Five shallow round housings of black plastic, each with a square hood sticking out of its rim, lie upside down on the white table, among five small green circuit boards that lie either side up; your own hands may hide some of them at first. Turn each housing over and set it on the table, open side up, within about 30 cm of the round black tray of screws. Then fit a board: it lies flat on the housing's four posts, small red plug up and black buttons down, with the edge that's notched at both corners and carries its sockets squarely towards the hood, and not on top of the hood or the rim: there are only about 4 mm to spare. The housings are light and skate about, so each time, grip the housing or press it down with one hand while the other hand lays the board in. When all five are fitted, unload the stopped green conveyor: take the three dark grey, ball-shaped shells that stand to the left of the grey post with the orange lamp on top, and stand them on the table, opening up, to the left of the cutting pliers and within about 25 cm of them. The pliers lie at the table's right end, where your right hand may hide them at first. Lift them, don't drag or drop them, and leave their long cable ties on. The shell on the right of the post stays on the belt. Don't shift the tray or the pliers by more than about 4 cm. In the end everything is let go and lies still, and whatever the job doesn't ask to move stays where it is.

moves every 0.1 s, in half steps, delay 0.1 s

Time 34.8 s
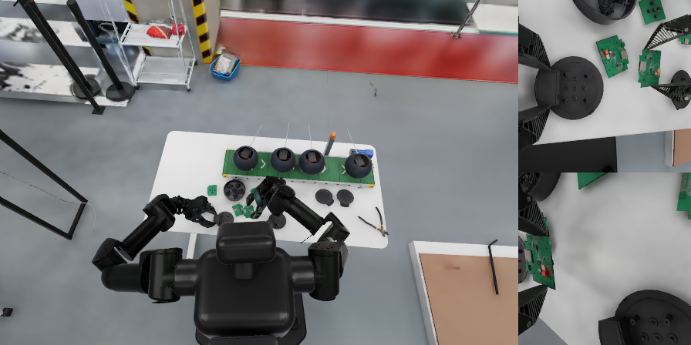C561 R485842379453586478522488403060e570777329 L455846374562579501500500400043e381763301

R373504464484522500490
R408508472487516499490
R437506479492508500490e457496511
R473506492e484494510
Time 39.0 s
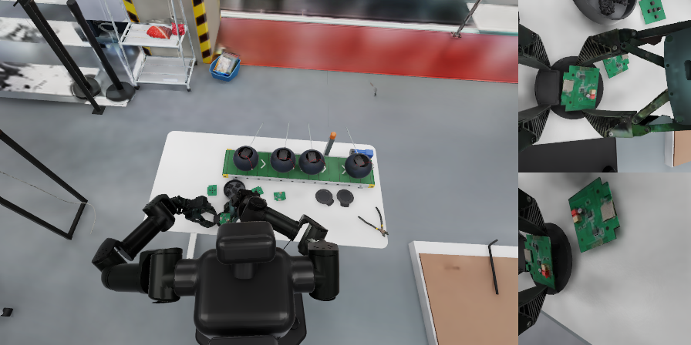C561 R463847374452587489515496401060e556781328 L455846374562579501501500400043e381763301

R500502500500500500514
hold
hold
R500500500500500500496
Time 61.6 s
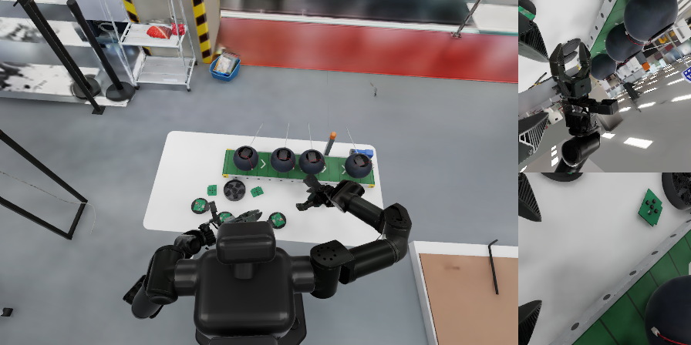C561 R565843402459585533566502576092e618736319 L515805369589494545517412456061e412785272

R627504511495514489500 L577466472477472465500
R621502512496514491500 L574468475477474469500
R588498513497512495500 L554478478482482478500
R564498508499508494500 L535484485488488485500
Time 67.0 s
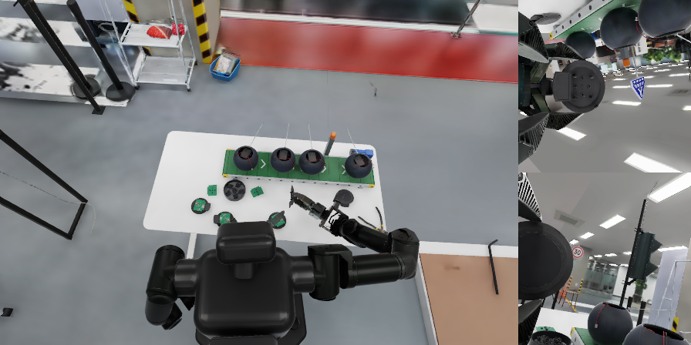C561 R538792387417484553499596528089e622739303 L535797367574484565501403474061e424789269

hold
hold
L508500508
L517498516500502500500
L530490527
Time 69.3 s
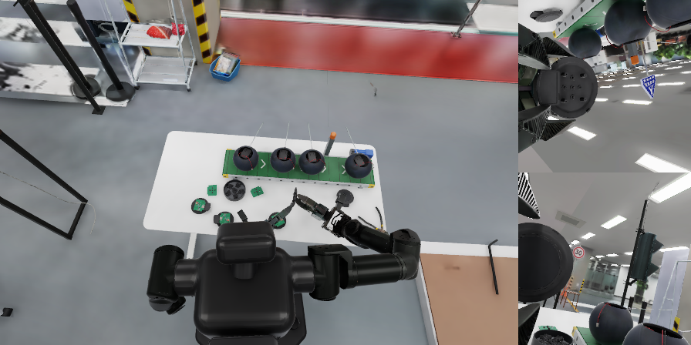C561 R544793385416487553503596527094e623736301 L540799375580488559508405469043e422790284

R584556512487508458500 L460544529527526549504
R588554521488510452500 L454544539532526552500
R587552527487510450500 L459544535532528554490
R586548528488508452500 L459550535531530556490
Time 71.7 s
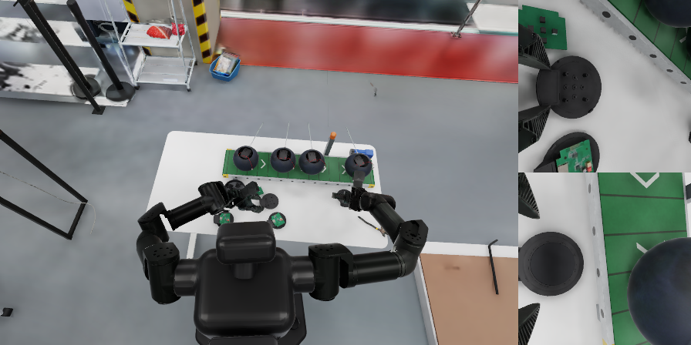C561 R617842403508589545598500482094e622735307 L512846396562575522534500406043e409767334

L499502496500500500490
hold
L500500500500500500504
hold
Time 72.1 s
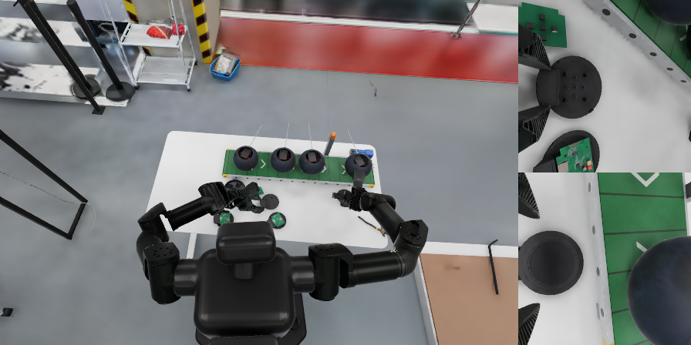C561 R617842403508589545598500482094e622735307 L512846395562575522534500406043e409767333

L500500500500500500490
R503510505 L500500500500500500514
R505520511 L498500500500500500512
R503536520 L496488499500500500514
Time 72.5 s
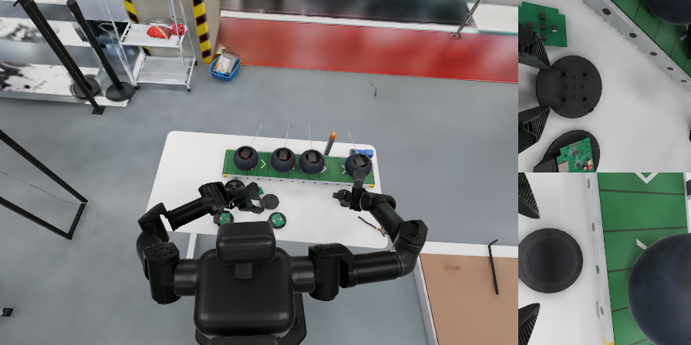C561 R618844404509589544598500482094e621737309 L512846395562576522534500406051e409767333

R505544526 L494478500500500500507
R503536520 L497454497510504498500
R502524514 L498436492519506493500
R500510508502500500487 L511442479534514487500
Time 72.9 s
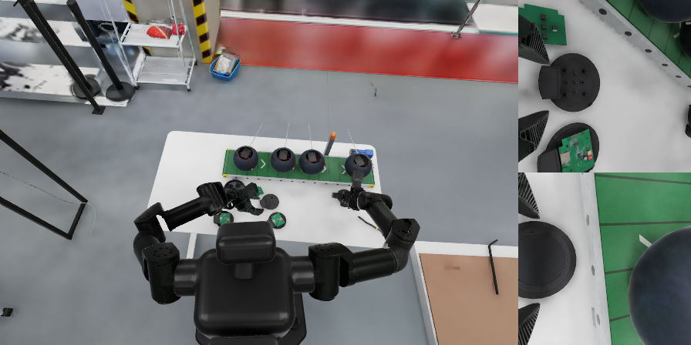C561 R619852408509589544598500482094e619742312 L511839393563573524531505405058e404766331

R499502502502500500487 L523454467544520485500
R498500500500500500489 L526470448544522485500
R500500498500500500493 L526466450544522485500
R500500498500500500493 L520476458532518490500
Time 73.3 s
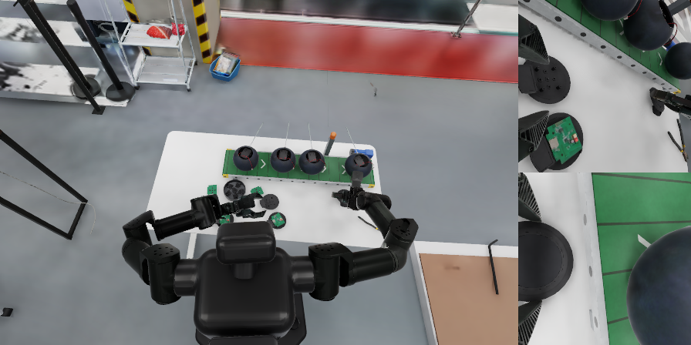C561 R619852408509589545598500482089e618743313 L516829386576554536519535408058e396766324

R500500500500500500493 L515482471525512492500
L507490488513506495500e496508485
L501500496
L499498504
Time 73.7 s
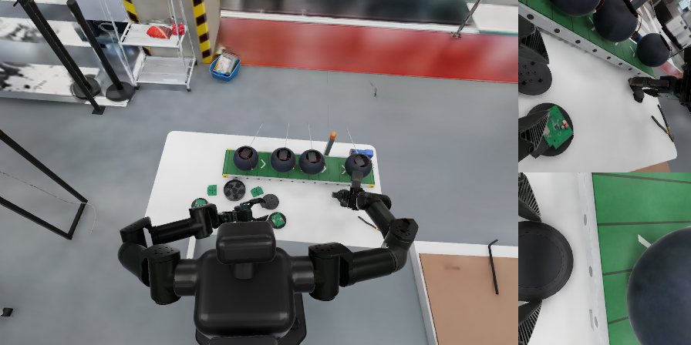C561 R619852408509589545598500482089e618742313 L518828382580548537515543411058e394766321

L500496506
L501496504
L501496504
L500496502
hold
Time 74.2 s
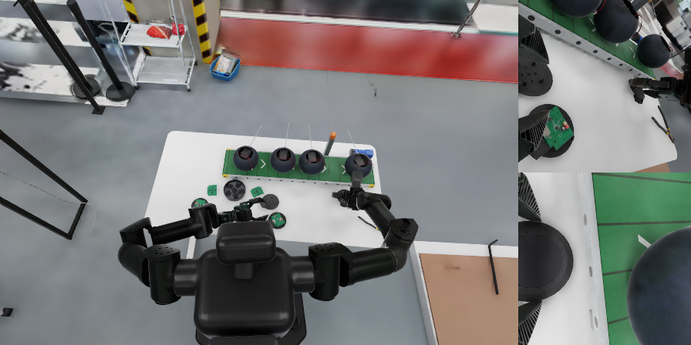C561 R619852408509589545598500482089e619742312 L518827382580548537515544411058e394767320

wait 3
R495488497499500502490 L503496497506502499500
R491476496499500504490 L509492494512504497500
R466454488496496517490 L513488480519508493500
R442440476493494531490 L518484473525512492500
R420434469492492543490 L519486468529516491500
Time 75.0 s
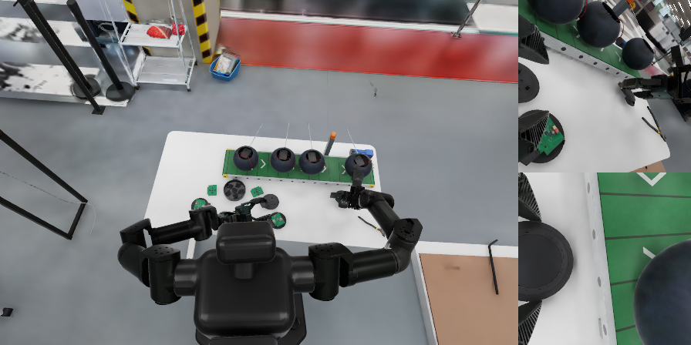C561 R611845404495591541598512483089e620738311 L521822380584538539513556418058e394767319

R400438457489490552490 L521482468531516490500
R395440455487490555490 L521484468531514490500
R398440456489492554490 L525478467532516488500
R400444455489492554490 L525480467531516490500
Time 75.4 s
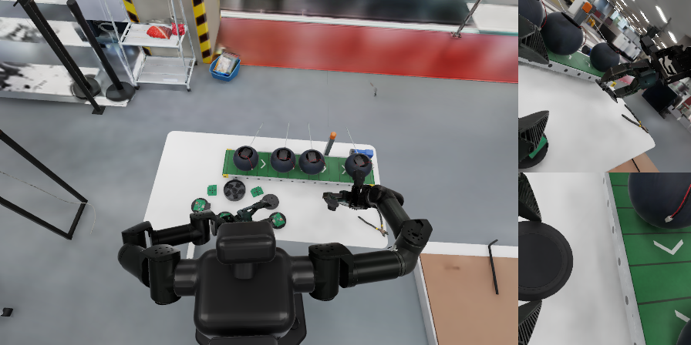C561 R587833393455584530585550487089e622734309 L526817374591520535509574433058e395768319

R399446452487490555490 L525480469531516490500
R397446452485490555490 L527474470532516488500
R393446453486490557490 L526476471532514490500e519514503
R393448453488492557490 L524476471532514490500e520512505
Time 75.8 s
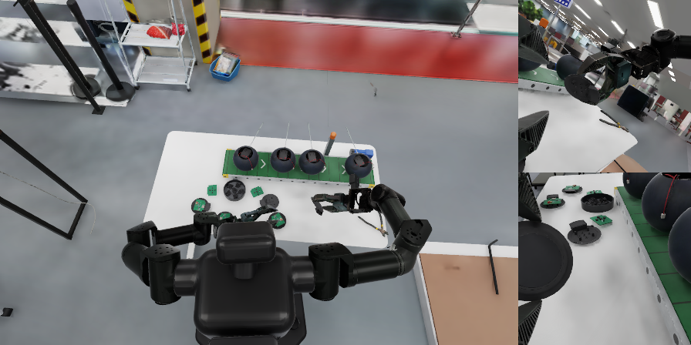C561 R564820383421559518558581486089e621736310 L531811367596505528509588453058e398770320

R392452447485490555490e483546506 L524474471532516488500
R397456446485490553490e479554507 L524476473531516490500
R402454455489492552490 L525478475529514491500
R428470463491494535490 L518484481521510493500
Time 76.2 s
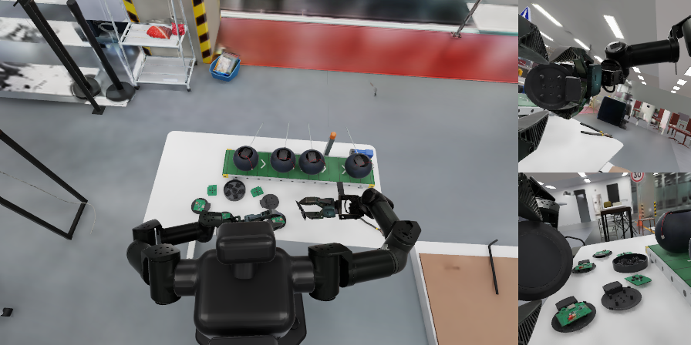C561 R543809372403524508522596480089e618744312 L536805361598492516512596473058e401771322

R450482474493494522490 L511490487513506495500
R476490488497496513490 L505496495506504499500
R493500496 L503500497
hold
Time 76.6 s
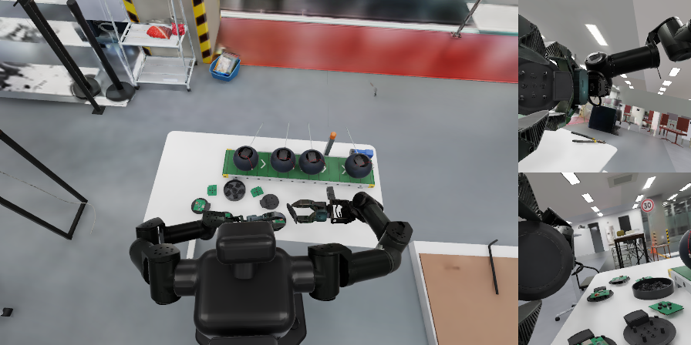C561 R537806369401514505512597478089e616748313 L537804360599489513514597478058e403771324

hold
hold
L513500501
L524498504502498500500
L539494507
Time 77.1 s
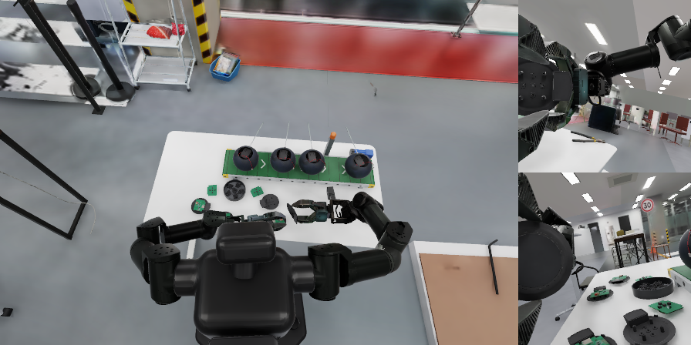C561 R537806369401514505512597478089e616748313 L540804360598489513514597479058e405772325

L550494508502498501500
L541494508
L527494508
L512500505500500500478
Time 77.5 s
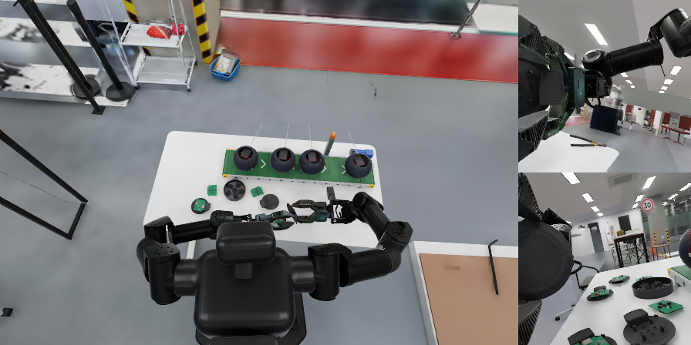C561 R537806369401514505512597478089e616748313 L548803361599490514513597480058e410774326

L503498503500500500478
L499500502500498500484
L499500502500498500493
L498500500500500500493
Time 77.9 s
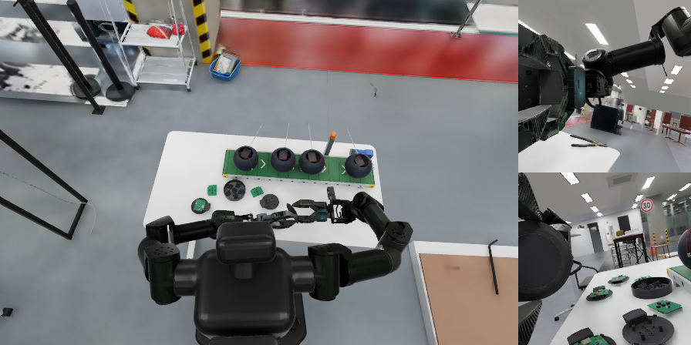C561 R537807369401514505512597478089e616748313 L548803362598490514513597480043e411774326

L498500500500500500493
hold
R498500500500500500514 L500500502
hold
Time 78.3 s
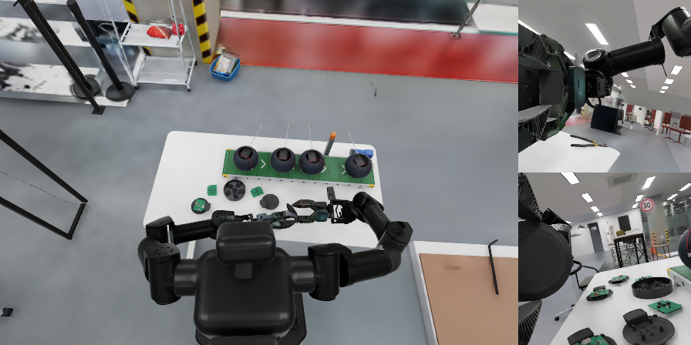C561 R537806369401514505513597478089e616748313 L548803361598490514513597480043e411774326

R508498498500500500505 L496500501
R518498499 L494500500
R531504509504500491500 L478514502491498513490
R537508517508498483500 L462526504481498523490
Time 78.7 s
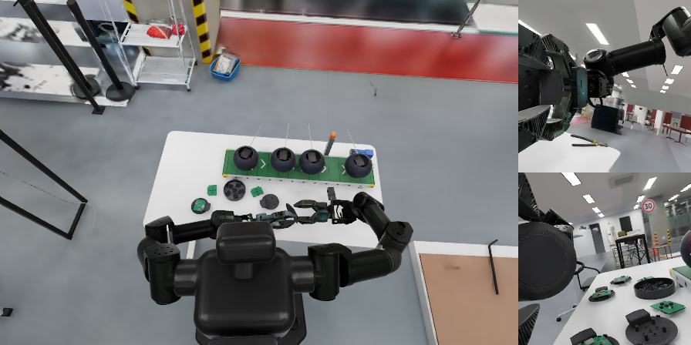C561 R539807368401516504514597479095e616747313 L546805362599494515509597477043e407772326

R519518534515496471500 L441536513471496538504
R499528546521494460500 L431544522463494549500
R482524552526490456494 L426540525462494551490
R477528555527490454495 L428544525460494552490
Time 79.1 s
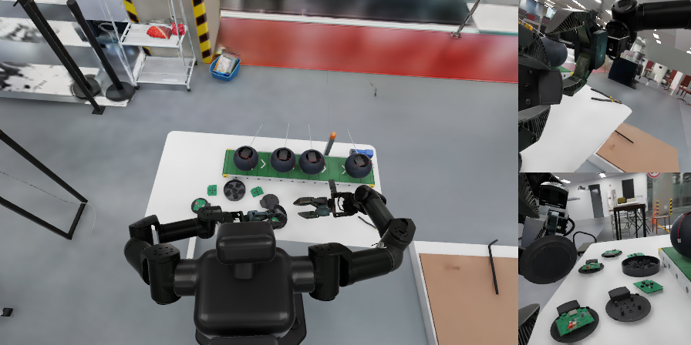C561 R540814376410542503542590493094e616745315 L532816365593533515478584451043e398766325

R471526555526490456491 L428542527462494551504
R470528551526490456493 L430544526462494553500
R470528553525490454492 L429544529462494553490e514484531
R469528549523488455494 L433540528462494553490e531490540
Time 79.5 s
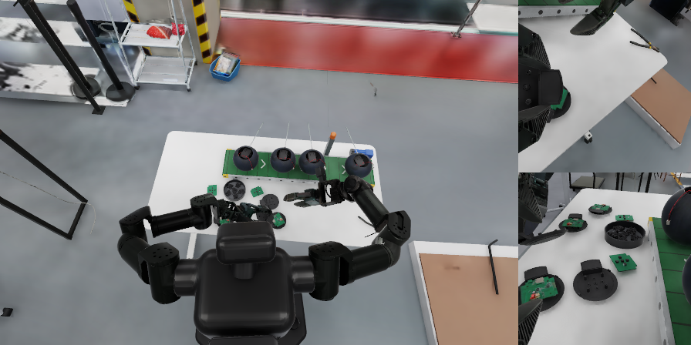C561 R536822387430571508571569512085e613745321 L516828369571570502452550428043e396760330

R468528552526488456495 L435542529462494551504
R468530554525488454500 L436544531462494551500
R467530550523488455500 L447548528469494541490
R466530552525488454500 L462550522479496530490
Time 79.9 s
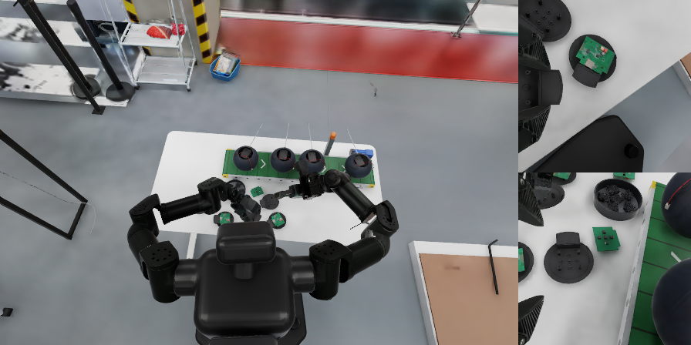C561 R530830398458589517589536528081e605749330 L502837374542589482445509417043e405758339

R469530549524488457500 L478548510488498518504
R468528545523488459500 L493540504496500507500
R478520537517494471495 L498526499499500502490
R483514521510496481495 L501516496
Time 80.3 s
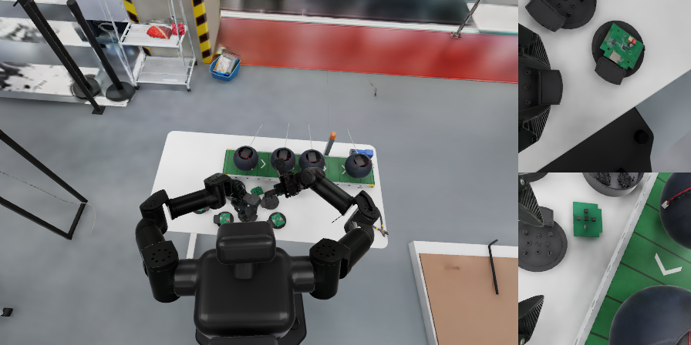C561 R525835406483594530592505538080e595753338 L499845375535591477445500416043e411758342

R499508513504498491500 L501506498500500500504
R499502504 L501504498
R508500506e497508497 L501504498500502500490
R507500504e497508497 L501502498
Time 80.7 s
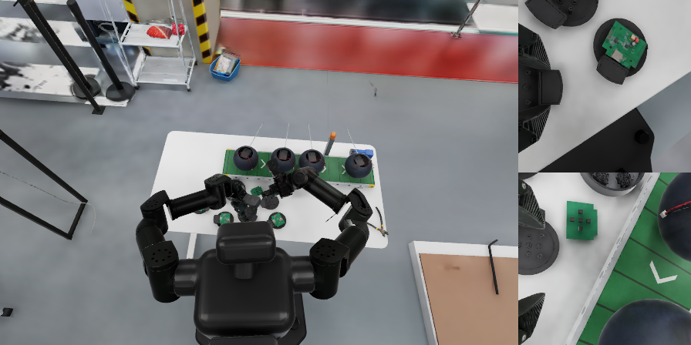C561 R524836408486594531592500540076e591754340 L499846375535591477445500416043e411759342

L501502498500500500504
hold
L501502498500500500490
hold
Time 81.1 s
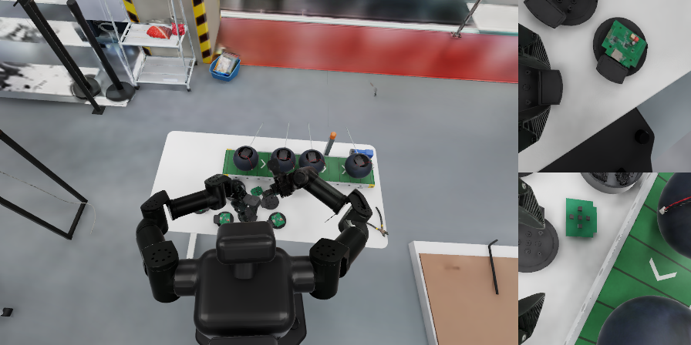C561 R524836408486594532592500539076e591755340 L499846375535591477445500416043e411759342

L500500500500500500504
hold
L502500500500500500490
L500500500500500500514
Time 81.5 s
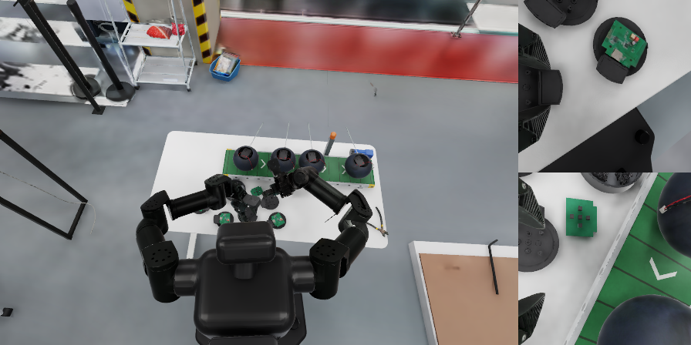C561 R525836408486594531592500539076e591755340 L499846375535591477445500416043e411759342

L500500500500500500512
L500492500500500500514
L499484502500500500508
L495460503498498492508
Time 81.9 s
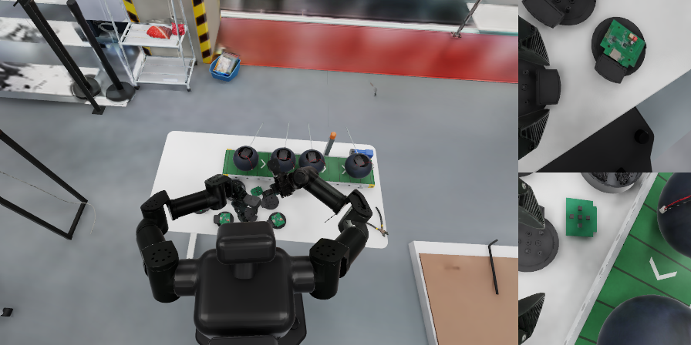C561 R525836408486594531592500539076e591755340 L500845374535591477445500417057e409758341

L489438507494496485506
R498500500 L489426505488492468509
L494420501482488453507
R485502500497500497500 L487426499475484444509
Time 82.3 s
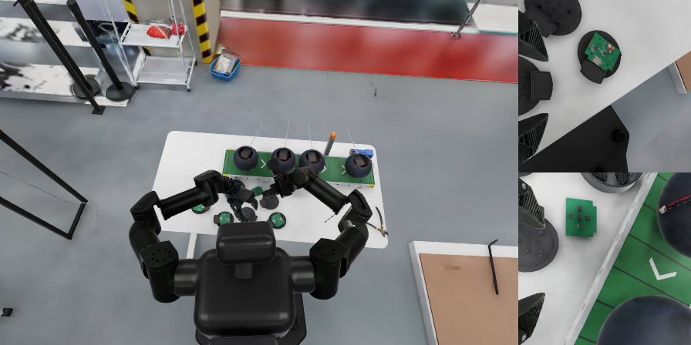C561 R524836408486594531592500539076e590755341 L500830373556577470449504414066e402758337

R475502500493502496500 L491428498474482440506
R450502498489500497500 L487432499472480441505
R440504501486500495500 L489432497472482441500
R432506501486500495500 L488434495473484443500
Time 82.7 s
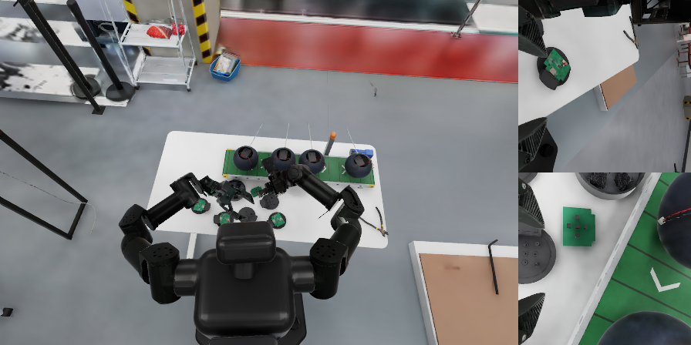C561 R516838407490597524592500538076e581755345 L500813372587537467462507408073e397763327

R438504501486500495500 L490434494472484441500e516554450
R455502501491500496500 L494434493475484442500e525556452
R470500504495500495500 L494438493475484444500
R486502502 L495456495482490461500
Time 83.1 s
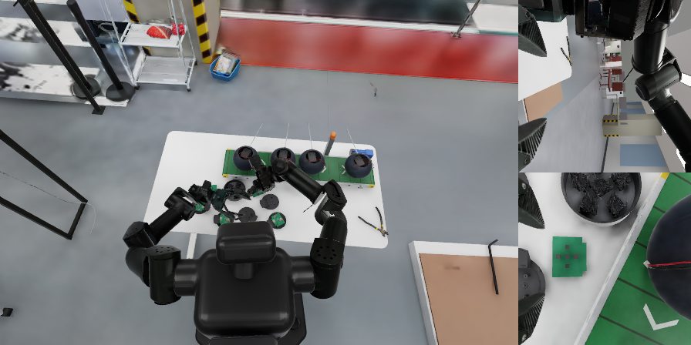C561 R507839407494598517592499538076e569755351 L498797371596491474474503403073e400772319

R494498501 L497474497487494474500
R500498500 L496482501495496487500
hold
L497498503
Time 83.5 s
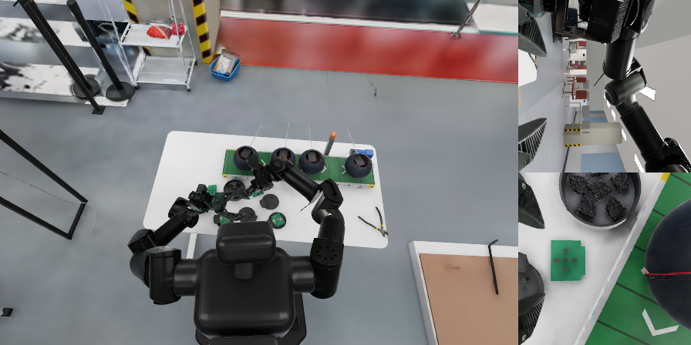C561 R506839407494598516592499538076e567754352 L498794370595479477477500403073e402776316

L497500503
L497500503
L497500503
hold
hold
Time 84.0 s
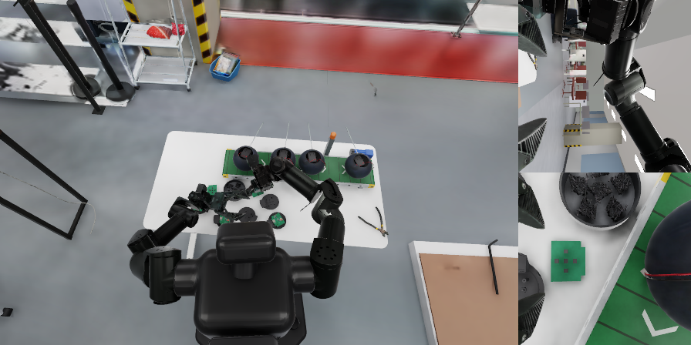C561 R506839407494598516592499539076e567754352 L498794370595479478477500403073e402776316

hold
R501512504
R499524504
R498540507
R495552505
R498546500
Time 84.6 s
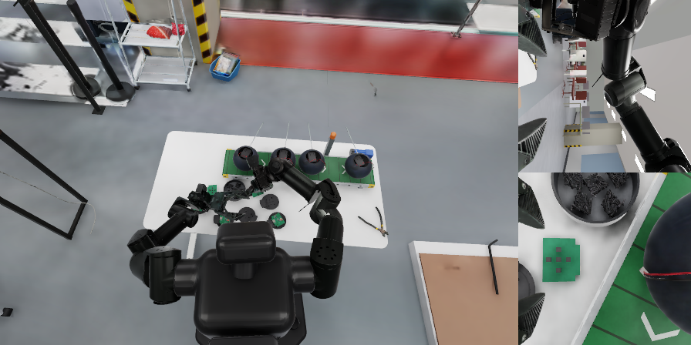C561 R506846409494598517592499538076e565755352 L498794370595479478477500403073e402776316

R498532499
R498516499498500500475
R500506498498500500475
R500502500500500500480
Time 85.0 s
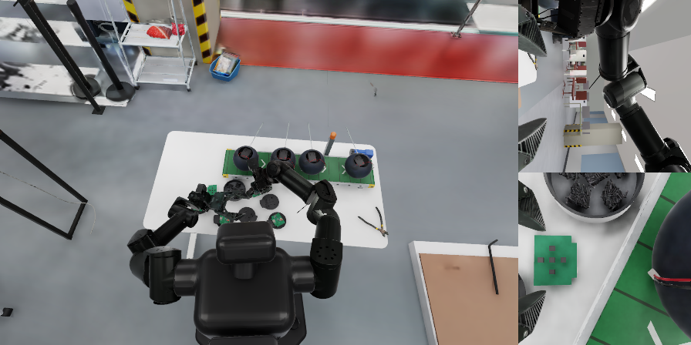C561 R506849409494599516592500538060e562755352 L498794370595479478477500403073e402776316

R498500500500500500492
R498500499500500500493
R498500499500500500493
hold
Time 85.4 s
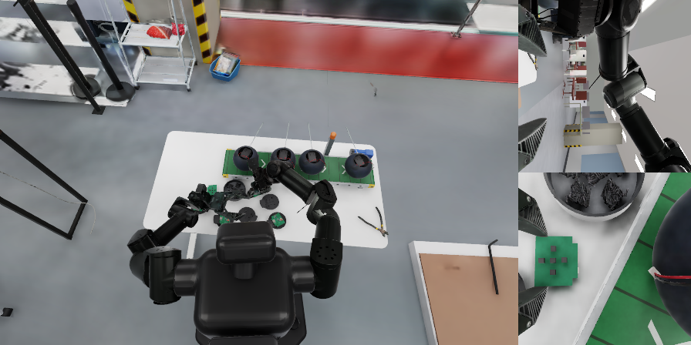C561 R506849409494598516592499538060e563755352 L498794370595479478477500403073e402776316

hold
R499486496501500504490
R499474494503498505490
R504452483513498519490
R502436467519496534490
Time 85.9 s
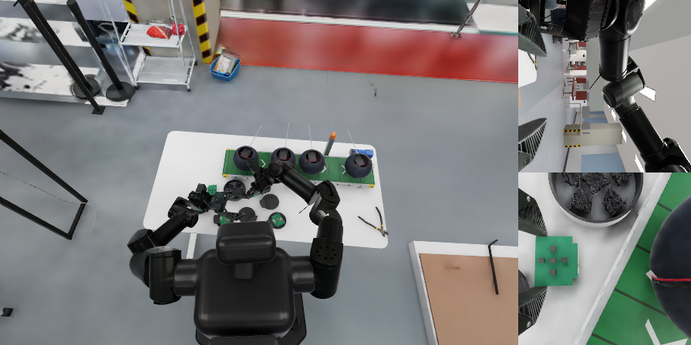C561 R504843408486597521592505539060e573757347 L498794370595479478477500403073e402776316

R510432444526494547490
R507428432535492557490
R512432418536492559490
R512434416534492559490
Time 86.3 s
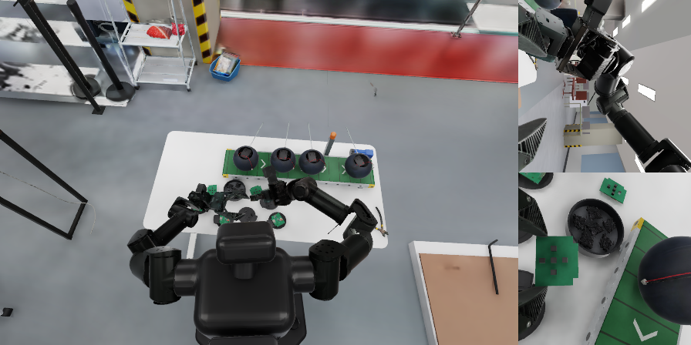C561 R504827398448575541582530548060e601758325 L498794370595479478477500403073e402776316

R511436415534490559490
R513442414531492558490
R513448412529492557490 L504500501493504504500
R511450415531492556490e508514419 L506500500485508506500
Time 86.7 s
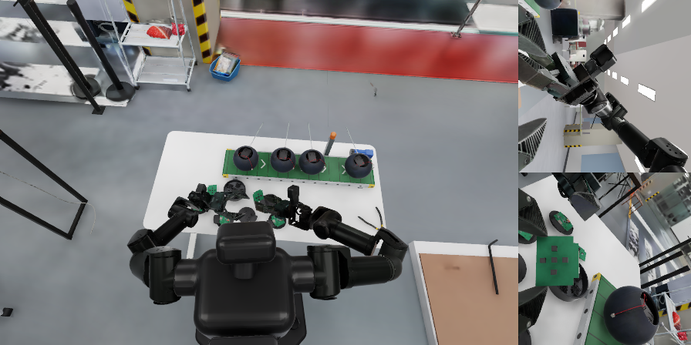C561 R504808383419529552559548565060e616754301 L498794370595480477476497403073e402775317

R513456420528494553490e486538431 L513496501469516510500
R511454429526494553490 L520496497456524515500
R506468451520496538490 L520490499457526517500
R505486470512500524490 L521492501457526517500
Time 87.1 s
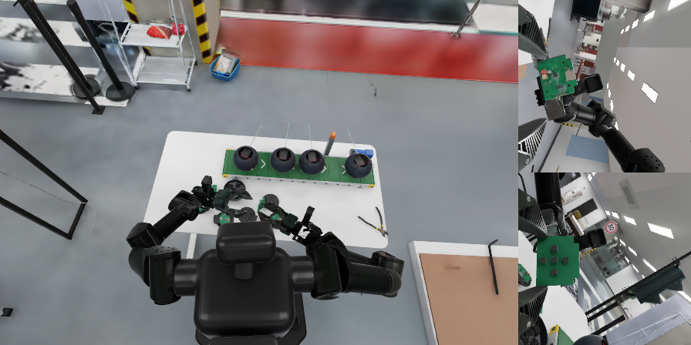C561 R506797369414487549537551578060e614760290 L501794371594482470465467412073e402772322

R502492485505500511490 L519492501468520512500
R501504496 L515494500479514507500
L508498498489506505500
L506500499
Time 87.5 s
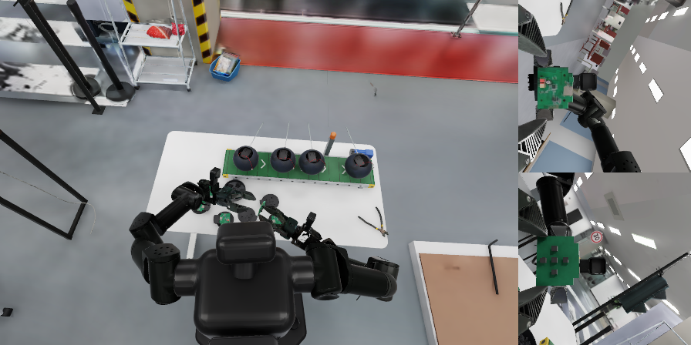C561 R506796367415481548534550580060e612763288 L503793371591482463460450423073e404769328

L503500497
hold
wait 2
L511498495
L520494491500502498500
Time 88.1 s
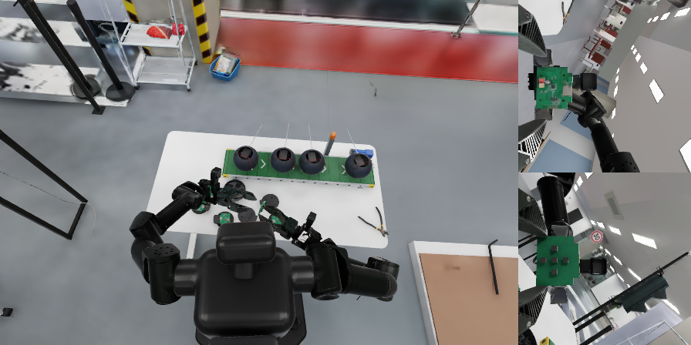C561 R506796367415481549534550579060e612763288 L504793371591483463460450423073e404769328

L535490485
L547488482
L537490482
L525494485498502499500
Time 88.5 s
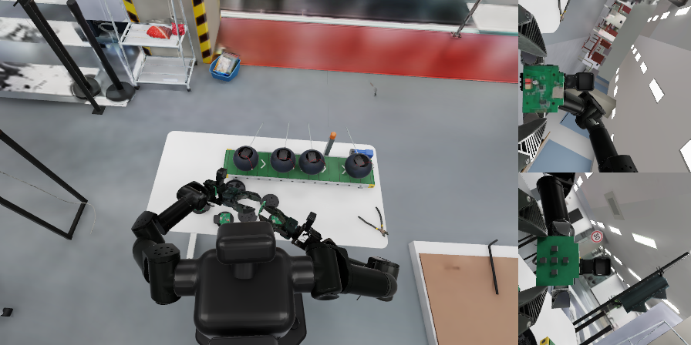C561 R506796367415481549534550579060e612763288 L511791369591482463459450424073e405769329

L513498493498502499479
L505498495500502498479
L500500498500502500484
L501500498500500500493
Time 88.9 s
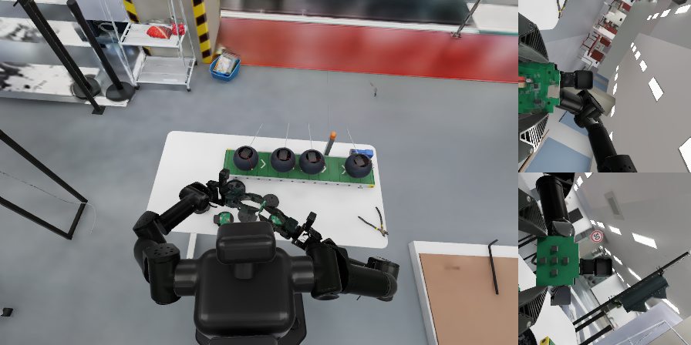C561 R506796367415482549534550579060e612763288 L513790368591481462458450424060e406770329

L501500498500500500493
L501500498500500500494
R500500500502500500514 L501500498500500500504
R500500500502500500511 L501500498500500498490
R507502496500500500513 L498502500500500500490
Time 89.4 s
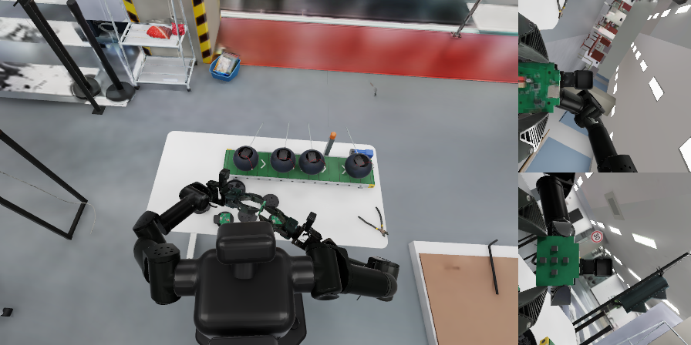C561 R506796367414482548534550580067e612763288 L513790368591481462458450424060e406769329

R515504492500500502508 L495502503500502502504
R526516487500500494505 L485516508511504510500
R531528486501500487500 L481530513521508517500
R519542493502498477500 L472548520533512531500
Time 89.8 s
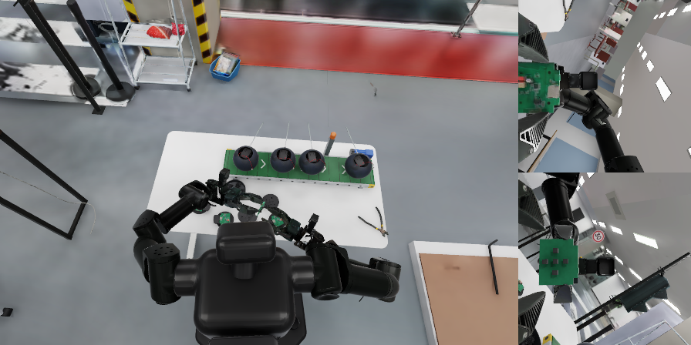C561 R510799365414484548536549580074e613760288 L511794368590490458459452422060e406767331

R504554501502498467500 L471560522541514541500
R499554511503498462494 L469562523546516542500
R493552512503496462494 L470564520546518544500
R489550515505496462491 L470564520546518544500
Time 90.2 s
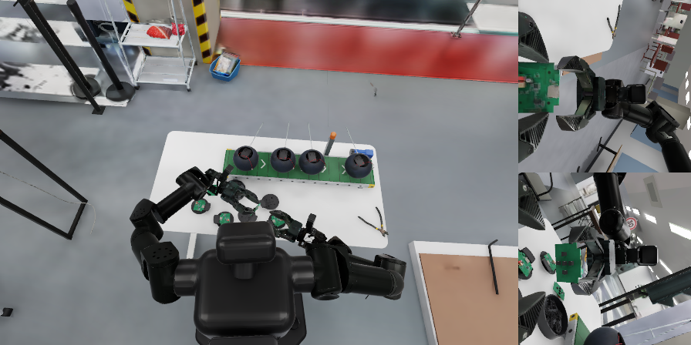C561 R510812366412508547546537581071e616756290 L504809372581533452462467414060e404760337

R489550515505496464494 L470562520546518544500
R489548513505496464493 L471564518546518544490
R489550513505498462495 L471562518546520542504
R487546516505498464495 L471562516544520542500e508482516
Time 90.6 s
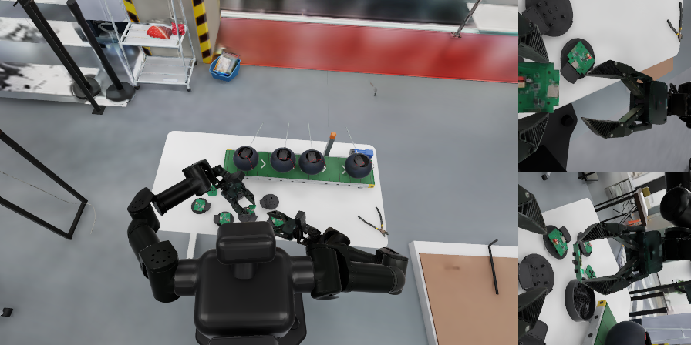C561 R508825368417533546553521582064e616755294 L498824377558572461458485410059e404753342

R485546514503496464500 L473562515544518544500e514488515
R483544515504496466500 L480558511543518540500
R484538517504496468500 L480554511541520539490
R486526512502498477500 L485540506528514528490
